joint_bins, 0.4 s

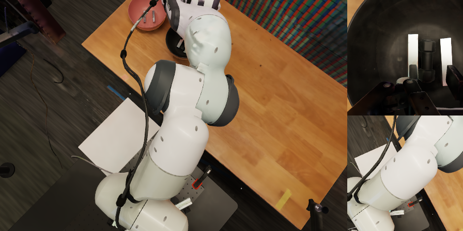R joints 14 52 24 -77 -15 111 26, 559 362 44, -27 -6 -96, -23 97 0, 33. Camera 139 22 1006, 14 14 -98, 71 -71 0

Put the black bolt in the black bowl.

127 109 130 131 135 108 127 185
